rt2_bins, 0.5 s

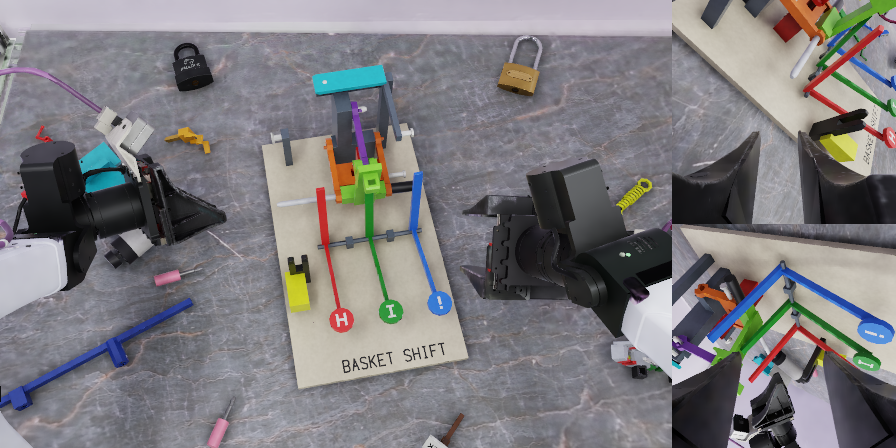R 317 -152 152, 48 18 -86, -88 5 -48, 60. L 384 177 100, 45 -85 -28, -60 -52 61, 27. Camera 5 6 868, 42 1 -91, 0 -100 -1

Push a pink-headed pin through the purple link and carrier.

0 128 128 128 128 128 128 82 106 167 116 183 96 90 178
